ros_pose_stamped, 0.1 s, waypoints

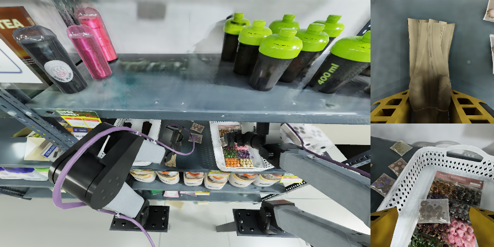R 329 -165 120, 75 28 -60, 33 -94 -2, 85. L 330 138 13, 67 -4 -74, -6 -100 0, 36. Camera -40 55 603, 66 3 -75, 3 -100 -1
right_pose: {position: {x: 0.3291, y: -0.1651, z: 0.1203}, orientation: {x: -0.882, y: -0.145, z: -0.439, w: 0.086}}
right_gripper: {position: 0.0849}
left_pose: {position: {x: 0.3298, y: 0.1378, z: 0.0127}, orientation: {x: 0.931, y: -0.029, z: 0.362, w: 0.011}}
left_gripper: {position: 0.0357}

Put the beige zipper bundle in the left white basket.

right_pose: {position: {x: 0.3293, y: -0.1649, z: 0.1199}, orientation: {x: -0.883, y: -0.146, z: -0.439, w: 0.082}}
right_gripper: {position: 0.0844}
left_pose: {position: {x: 0.3150, y: 0.1373, z: 0.0779}, orientation: {x: 0.868, y: -0.024, z: 0.496, w: 0.008}}
left_gripper: {position: 0.0303}
